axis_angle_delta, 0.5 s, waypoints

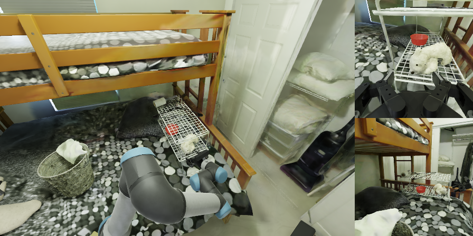R 661 9 252, 47 78 -41, 87 -48 10, 82. Camera 29 -232 1075, 70 40 -60, 49 -87 0

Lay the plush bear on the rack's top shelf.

position: 1.7 -1.5 0.1; rotation: 0.16 -0.33 0.93 4.3; gripper: 8.2
